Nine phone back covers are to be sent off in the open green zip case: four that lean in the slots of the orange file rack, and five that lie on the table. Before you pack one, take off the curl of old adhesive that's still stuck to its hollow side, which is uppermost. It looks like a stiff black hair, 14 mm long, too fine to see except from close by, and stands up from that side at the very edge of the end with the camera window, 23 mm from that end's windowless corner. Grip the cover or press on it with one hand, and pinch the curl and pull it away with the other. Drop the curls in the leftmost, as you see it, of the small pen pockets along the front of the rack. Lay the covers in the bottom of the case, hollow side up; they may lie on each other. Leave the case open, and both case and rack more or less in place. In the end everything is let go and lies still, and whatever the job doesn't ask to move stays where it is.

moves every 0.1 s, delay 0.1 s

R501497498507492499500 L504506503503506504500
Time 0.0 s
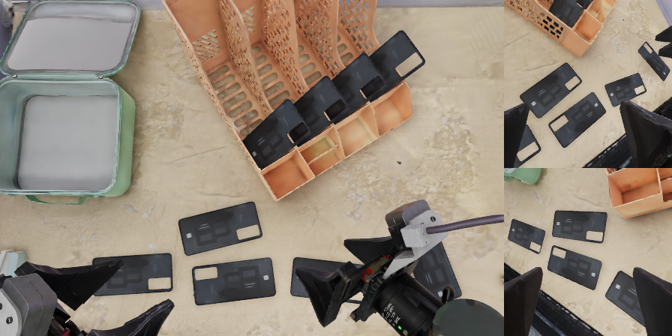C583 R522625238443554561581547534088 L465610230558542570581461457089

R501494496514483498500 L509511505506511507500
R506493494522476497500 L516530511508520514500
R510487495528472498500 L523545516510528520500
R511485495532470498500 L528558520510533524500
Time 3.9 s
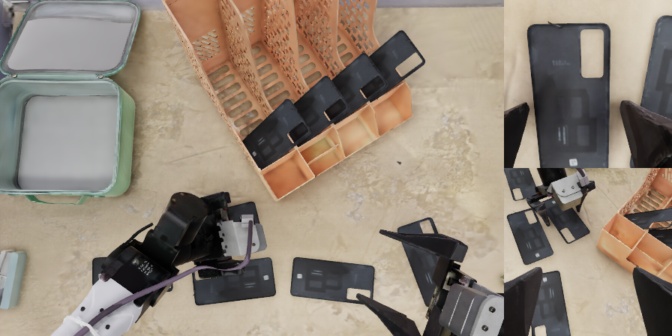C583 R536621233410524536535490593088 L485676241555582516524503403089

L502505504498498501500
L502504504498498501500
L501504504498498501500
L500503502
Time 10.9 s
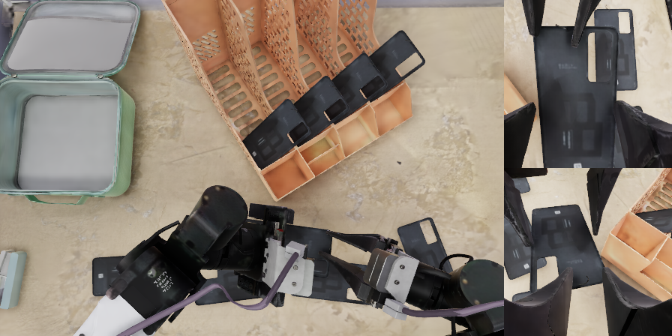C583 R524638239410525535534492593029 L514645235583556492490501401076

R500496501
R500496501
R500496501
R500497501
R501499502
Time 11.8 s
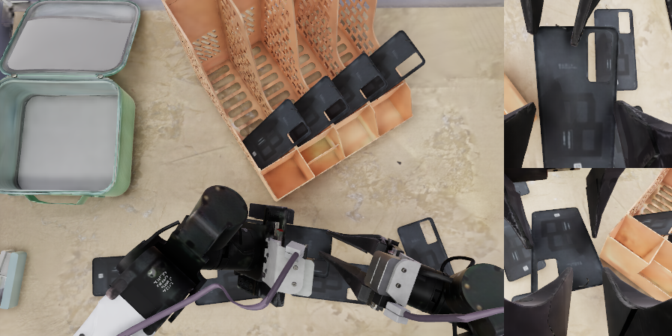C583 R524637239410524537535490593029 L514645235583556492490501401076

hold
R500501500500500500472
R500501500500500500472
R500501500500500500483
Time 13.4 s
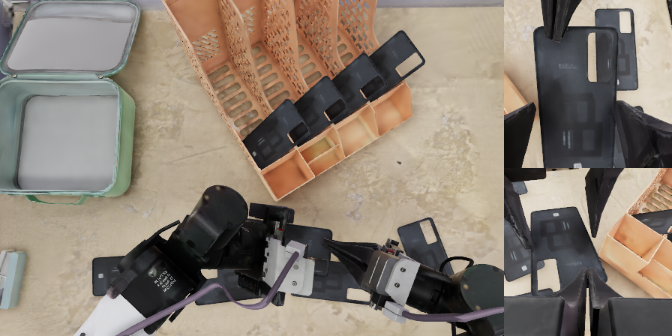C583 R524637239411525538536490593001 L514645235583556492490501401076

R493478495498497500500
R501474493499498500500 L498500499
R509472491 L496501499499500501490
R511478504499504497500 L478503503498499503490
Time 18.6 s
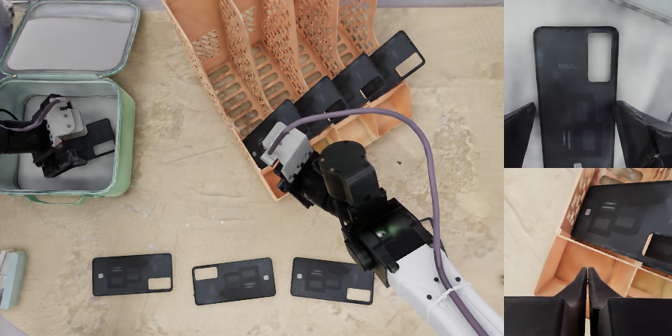C583 R510658271440566546560499580001 L409675286553582520534501406076

L500498502
hold
hold
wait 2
R500500499499500499528 L501500500500500500514
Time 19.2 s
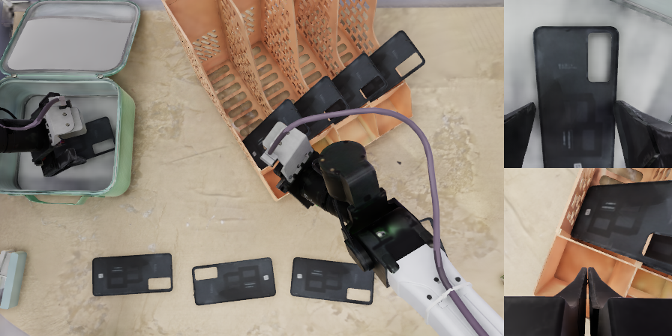C583 R510658271440566546560499580001 L409674286553582520534501406076

R500500499499500499528 L501500500500500500514
R500501499499500499523 L501500500500500500512
R502503498
R502504498
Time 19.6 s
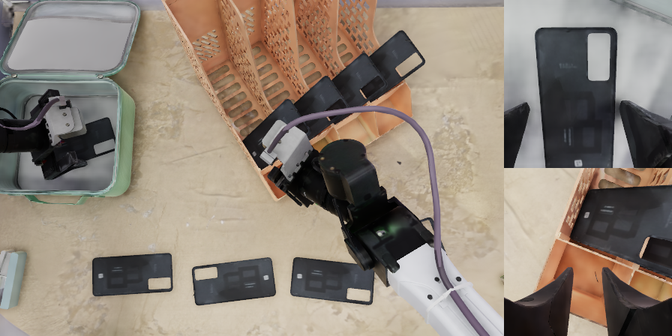C583 R510658271440565546560499580028 L409674286553582520534501406088

R502503498
R501503498
R502502497 L501498499
R502502496498500499500 L502497498499499500500
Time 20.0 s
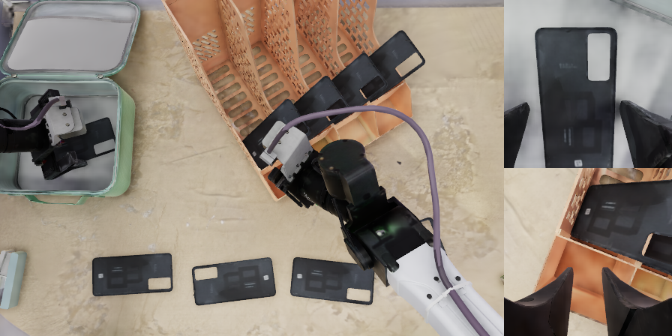C583 R510658271441566546561500580028 L409674286553582520534501406088

R504488491497500498500 L504482492497500499500
R505474487496500498500 L506467487494500498500
R505455488501500500500 L505442489496500499500
R505438488507500503500 L503422494499499500500
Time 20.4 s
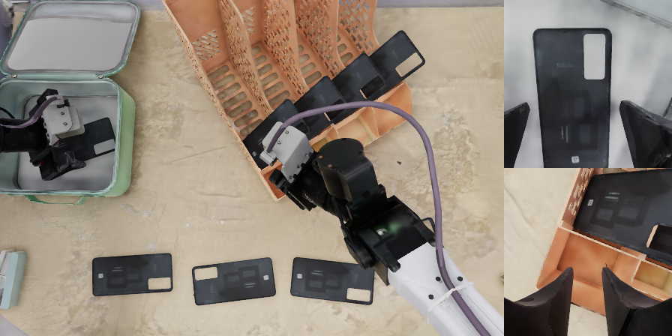C583 R511658269443570543561501579028 L409671286554582518534499406088

R515440476510500504500 L508424494503499501500
R525450464510501504500 L514432493505500502500
R535465454509501502500 L534455472503500502500
R541481447506502500500 L551474458500501502500
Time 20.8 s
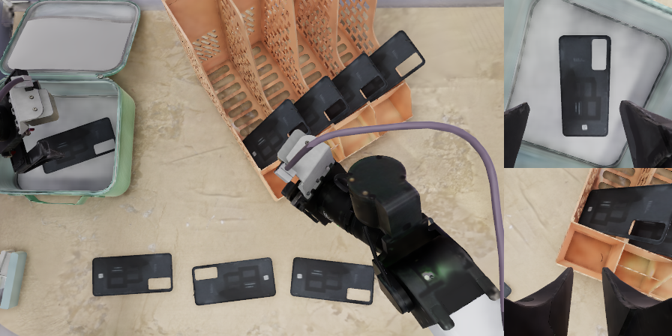C583 R515639263440562550561496579028 L409652287552582523534505406088

R539487451505502500500 L566489445498503502500
R538488456505502500500 L568492448500503503500
R532490466505502500500 L562497453503501504500
R527494473505501499500 L558502455503500505500
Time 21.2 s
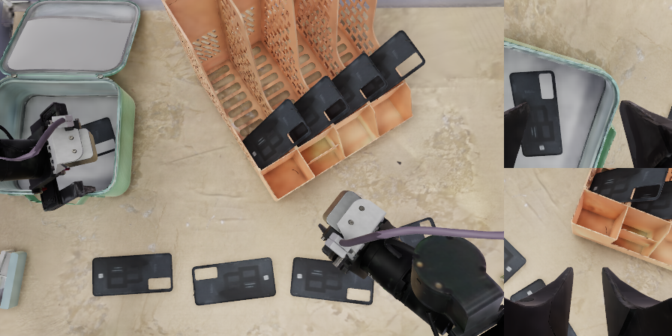C583 R526631249439556556563492577028 L431647269555582517528501404088

R518502482503500498500 L556507456503499506500
R514508488 L556510458503498506500
R509511493499500497500 L557515459504497505500
R507512496499500497500 L556518460504496505500
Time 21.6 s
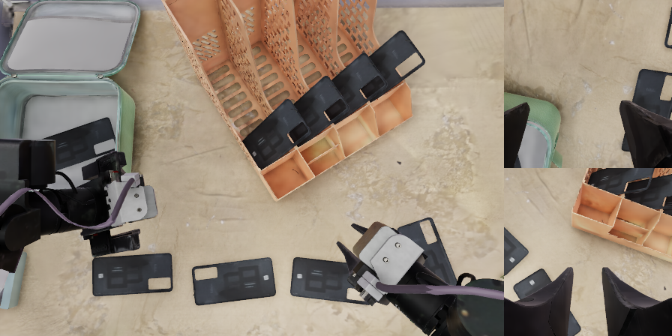C583 R530627244439553559564490576028 L451649251554583513522501403088

R505511497 L555521461504495504500
R505510497 L556522463504495504500
R505510497 L556523463505495504500
R505510497 L557523463505495503500
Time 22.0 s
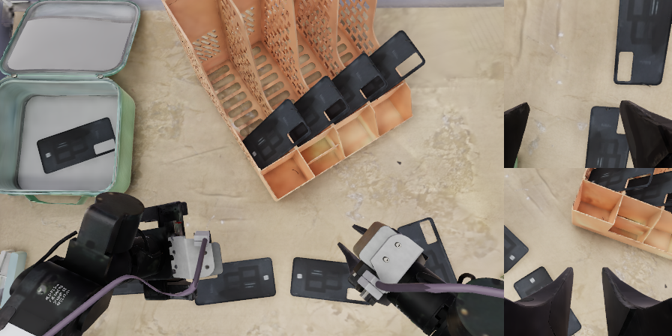C583 R530627243439554558564490576028 L471656234551585509516501401088

R504507498 L553520467506495502500
R503502500 L550517471506495500500
L539520483506495499500
L528526491506495500500
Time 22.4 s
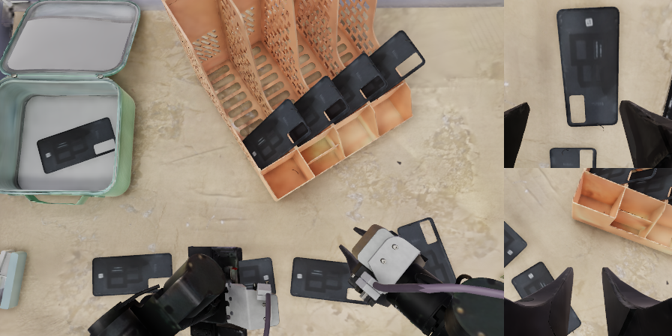C583 R532630243440555558564489576028 L488661218550586507509503400088

L512530499504494502500
L503528503503494503500
L500517507504495501500
L500510507505496500500
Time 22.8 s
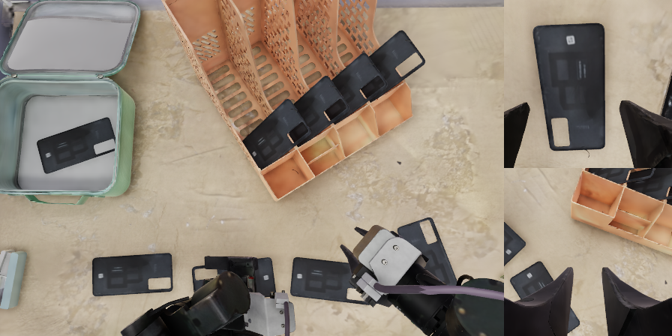C583 R532630243440555558564489576028 L492669214548587507510502401088

L501505507505497500500
L500504506504497500500
L500504506504497500500
L500504506504497501500
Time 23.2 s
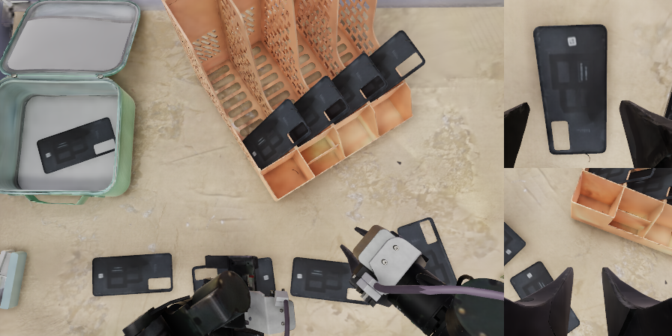C583 R532630243440555558564489576028 L493670215548587508511503401088

L499504505504497501500
L499503504503498501500
L499503501
hold
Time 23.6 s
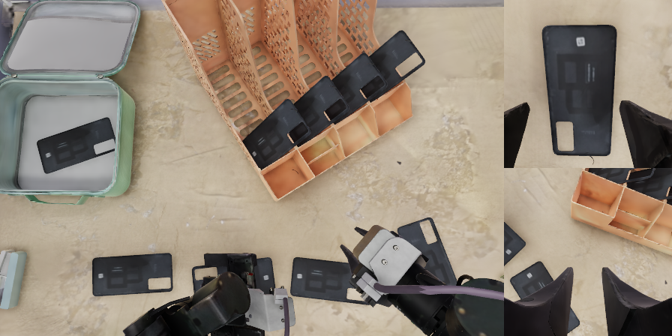C583 R532630243440555558564489576028 L492671217548587512514506401088

hold
hold
hold
L499506498497500502500
L499510498496500504500
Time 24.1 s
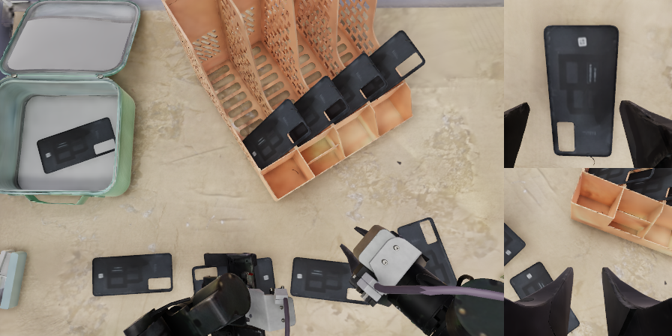C583 R532630243440555558564489576028 L492671217548587513514507401088

L499510498496499504500
L500508499496499503500
L502503501497499502500
L503501502
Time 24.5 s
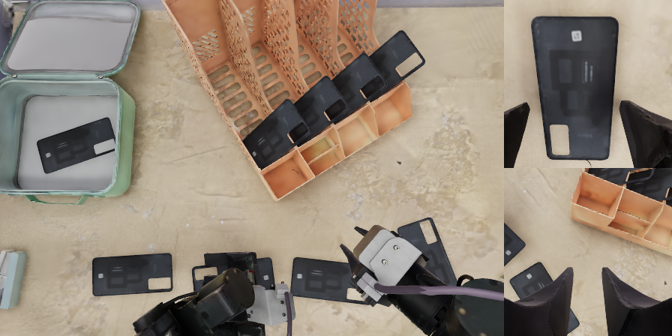C583 R532630243440555558564489576028 L491675216543590509514504401088

L504500502
L505499503499500500500
L506499504499500500500
L505501504498500501500
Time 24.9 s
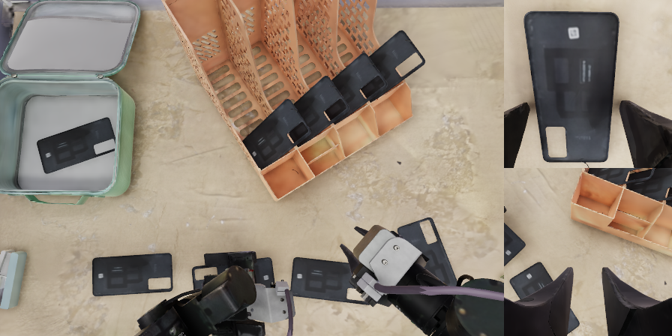C583 R532630243440555558564489576028 L491677215541591508515502401088

L504501503
L503501502
L502501501
hold
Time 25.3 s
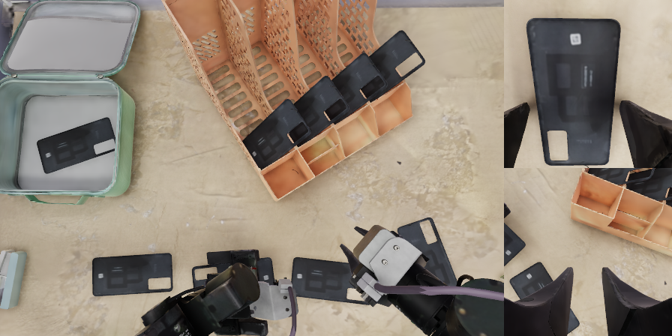C583 R532630243440555558564489576028 L492677216541591507515501401088

hold
hold
hold
hold
hold
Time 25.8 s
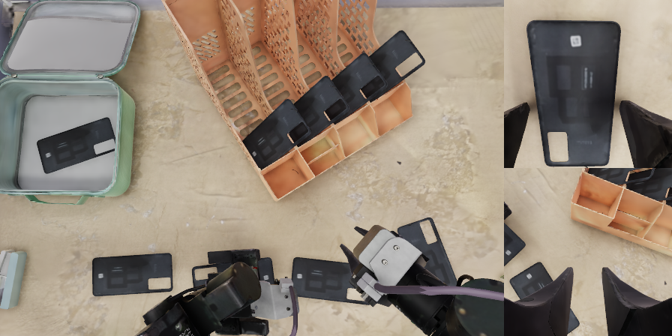C583 R532630243440555558564489576028 L492677216541591507515501401088

L500500501500501501472
L500500501500501501472
L499501500500501501479
L499500500500501501485
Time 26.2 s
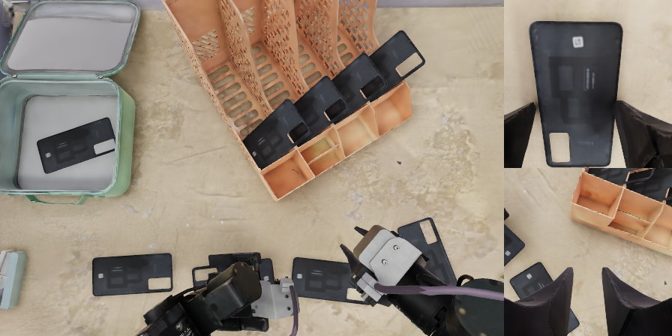C583 R532630243440555558564489576028 L492677216541591507515501401076

L499500500500501501485
L499500500500500501485
L498501500
L498501500
L493494496498501504490
L489487493496501506490
L490468494497499505490
L494451497498498502490
L502441505499491497490
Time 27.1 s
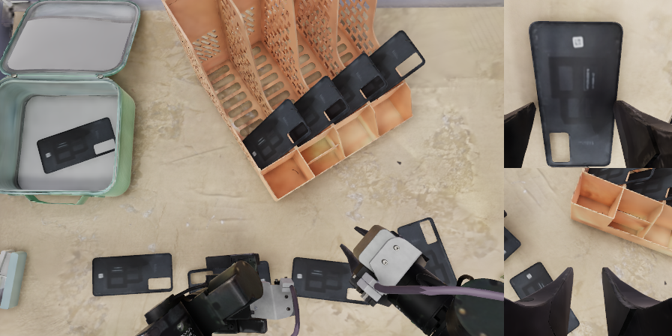C583 R532630243440555558564489576028 L490675215537593504515498401076

L506438512498484494490
L506451518494472493490
L503464524490463494490
L500474529487455494490
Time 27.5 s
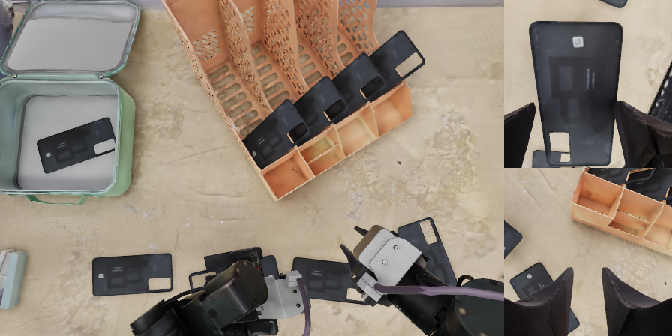C583 R532630243440555558564489576028 L494660219541591509529496404076

L502480532486452494490
L503483533485450493490
L504483534486449493490
R497498502502503501500 L504481535486448493490
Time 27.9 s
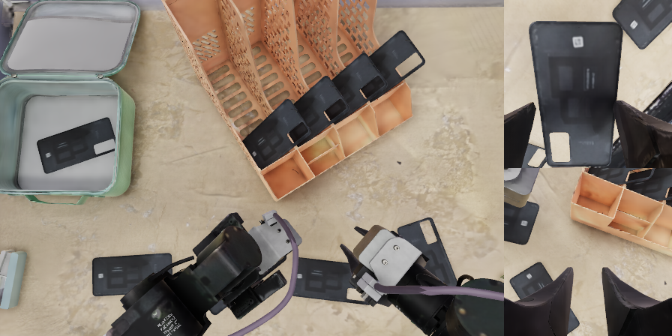C583 R532630243440555558564489576028 L495655229540590516566483427076

R495496503504506501500 L505480536487448492490
R479493495507508503500 L504480537487448492490
R465489487510508505500 L503481536487448492490
R453486478511506506500 L503481535488451493490
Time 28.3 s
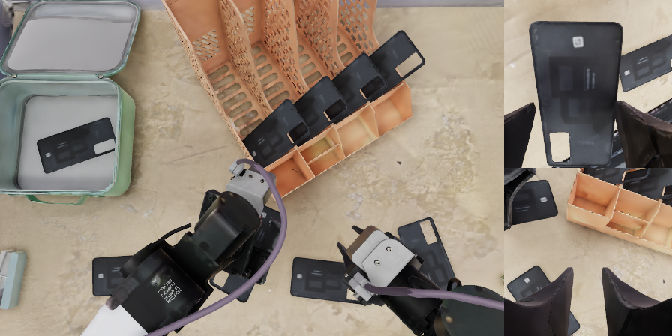C583 R527631240442553561565485575028 L498652241536591523592470474076

R452484477512507507500 L502482533489455493490
R458485482510508507500 L501484527491462495490
R462489486509508507500 L499485523493469496490
R469494493507507506500 L498487517495477497490
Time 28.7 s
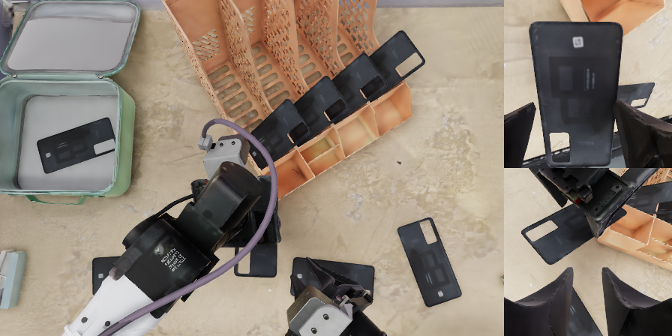C583 R512628231438546564563481575028 L500649249531591526593465509076

R473496496506505506500 L497488514497483498490
R480502505504504506500 L495489510499489498490
R485508511503504506500 L495490507500493499490
R490515515502503504500 L494490506501495499490
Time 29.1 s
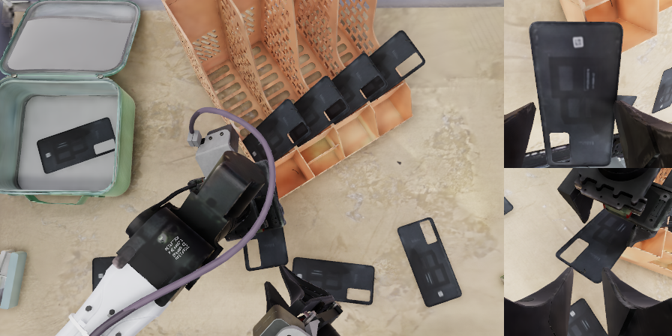C583 R504630229438541567565479573028 L500648252529592526590464523076

R493518516501503503500 L495491505501496500490
R495513514501503503500 L495490506502497500490
R495508509501501502500 L495490506502497500490
R494501504501500503500 L496491505
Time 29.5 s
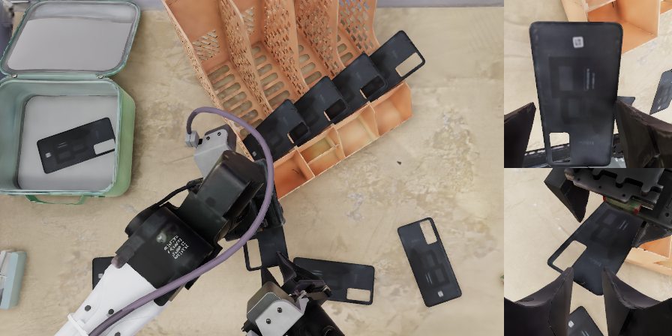C583 R503638233441542569567478571028 L500648252529592527590465525076

R495497502501499503500 L497493504
R496497501 L498494501
R497497500 L499494500
R497498499 L500495500
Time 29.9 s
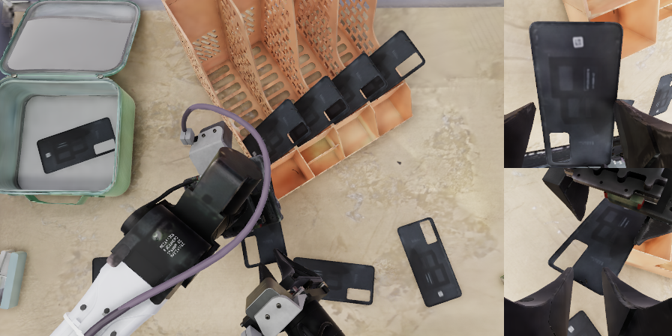C583 R502638234441541569568479570028 L499648253528592528590465527076

R497498499 L500495500
R497499499 L500495500
R498499499 L500495500
L500496500
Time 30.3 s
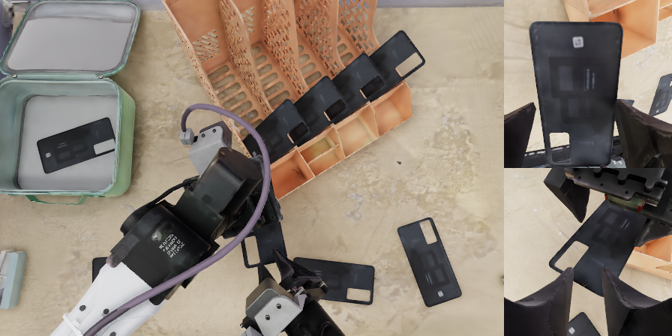C583 R502637234440540569568479571028 L499647253528592528590465527076

L500498500
hold
hold
hold
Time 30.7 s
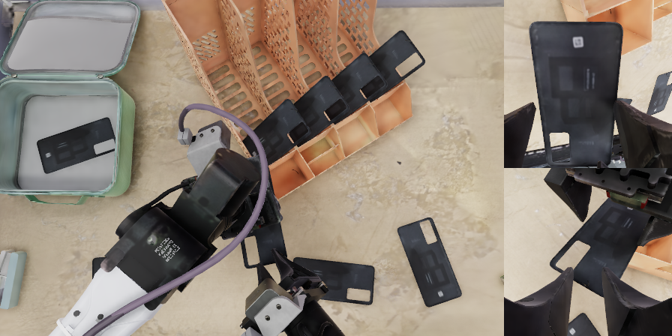C583 R501637234440540569567480571028 L499646253528591529589464527076

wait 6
R502502500501501499500
R503504500502503498500
R503504501502503498500
R503501502502503499500
R502498503
R502497503
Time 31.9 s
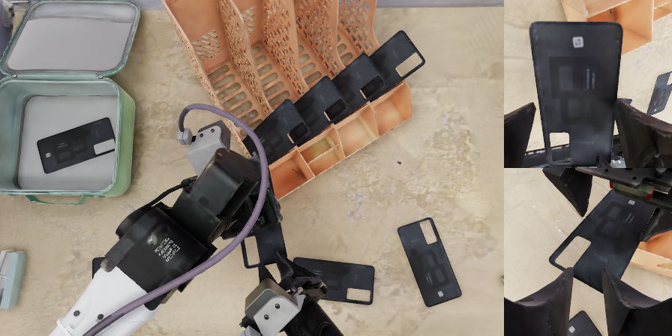C583 R502639234441541569568479570028 L499646253528591529589464527076

R502497502
R502497502
R502497502
R501498501
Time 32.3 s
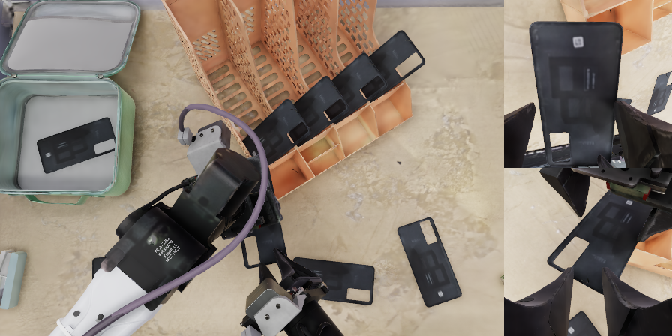C583 R502639234442540571569478569028 L499646253528591529589464526076

R501498500
hold
hold
hold
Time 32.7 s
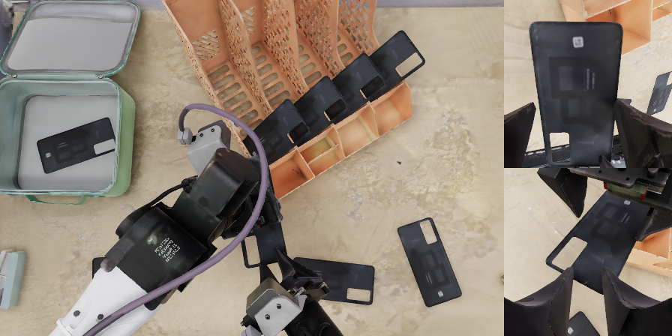C583 R503639235442540571569478569028 L499646253529591529589464526076

hold
R500499500500500500472
R500499500500500500472
R500499500500500500483
L499502498
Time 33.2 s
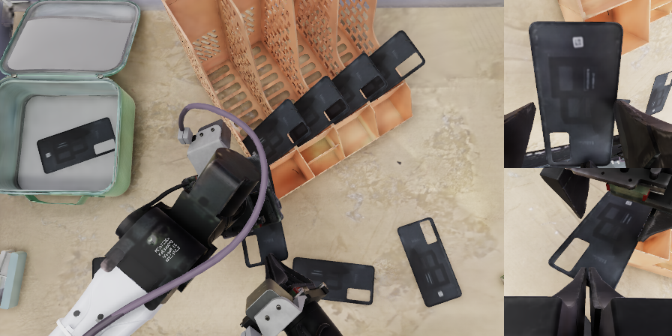C583 R502638234442540571569478569002 L499646254529591529589463527076

L499502498
L499502499
L499502499
L499502499
L499502498
L499502499
R500499500 L499502499
R500498499499500499499 L499501499
R498493500 L499501499
R496488501 L499502499
R494484502 L499502499
R493480502499501499499 L498502500
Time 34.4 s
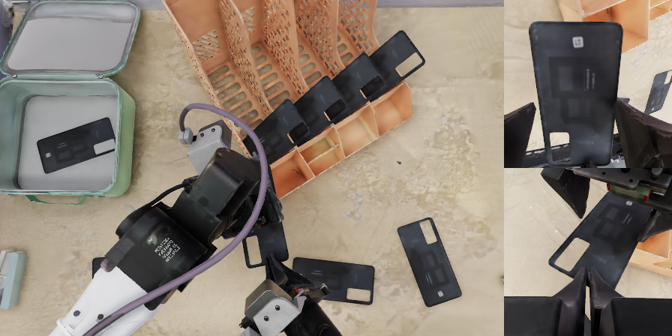C583 R502638234442541571569477569002 L500646253530591529589463526076

R497478497 L497502500501502502490
R502478491 L498501501501504501490
R502483489497496500499 L487500505504513502490
R500483492495493502499 L476500508506521503490
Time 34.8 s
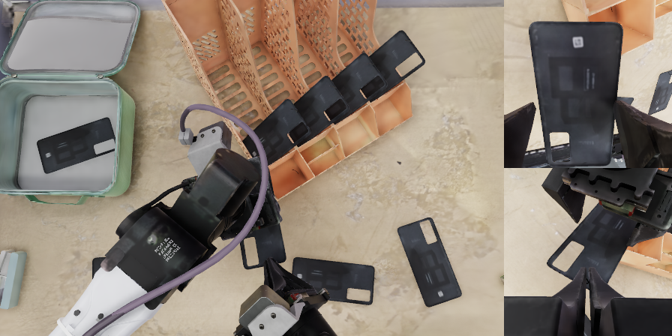C583 R502633233443542571568476569002 L498646253528592528590465524076

R499492513491492502499 L455500516508531504490
R500504531487491500499 L441496521510537504490
R503514547484492498499 L432491524512543504490
R501522550483490497499 L429489523514546504490
